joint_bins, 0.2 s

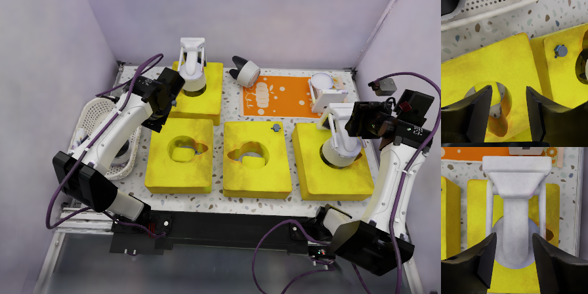R joints -25 60 68 -52 -22 -19, 270 -372 250, 76 5 -65, 6 -100 0, 46. L joints -25 84 85 -80 -37 -98, 294 254 216, 39 48 -78, 92 -29 28, 43. Camera -165 18 893, 47 3 -88, 4 -100 -1

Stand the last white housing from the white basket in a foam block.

128 128 128 128 128 128 134 143 133 136 121 126 135 126
